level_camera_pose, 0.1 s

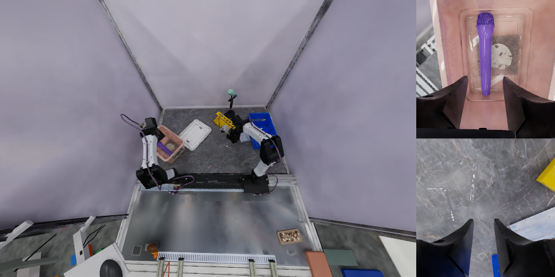R 174 860 459, -34 94 7, 31 4 95, 31. L -405 756 417, -44 82 36, 64 1 77, 50. Camera 955, -3 87 49, 100 4 0
R543715365466594507531504595031 L399689354456582536564501577050

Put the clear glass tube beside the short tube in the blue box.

R538721364468594514540500592032
